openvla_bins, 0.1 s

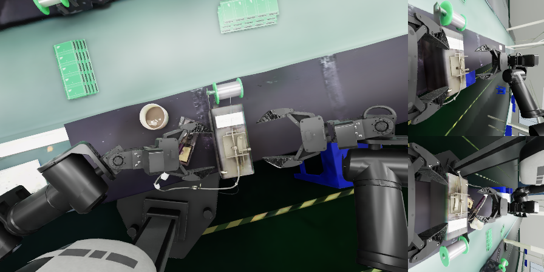R 146 14 552, -84 14 52, -18 -98 -2, 92. L 32 38 558, 91 -5 40, 4 100 3, 92. Camera 707, -1 2 -100

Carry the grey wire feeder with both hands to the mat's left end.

123 129 131 128 129 128 255 133 126 131 126 128 123 255
